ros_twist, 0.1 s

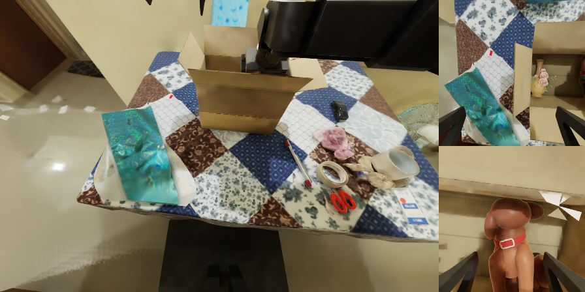R 598 -93 160, 27 -1 -96, -1 -100 1, 72. L 595 110 340, 33 9 -94, -9 -99 -13, 99. Base. Camera 218 25 435, 50 0 -87, 0 -100 1

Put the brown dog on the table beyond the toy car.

right_twist: {linear: {x: -0.010, y: -0.001, z: -0.049}, angular: {x: 0.00, y: 0.03, z: 0.00}}
right_gripper: {position: 0.072}
left_twist: {linear: {x: 0.000, y: 0.000, z: 0.000}, angular: {x: 0.00, y: 0.00, z: 0.00}}
left_gripper: {position: 0.099}
cmd_vel: {linear: {x: 0.000, y: 0.000}, angular: {z: 0.00}}
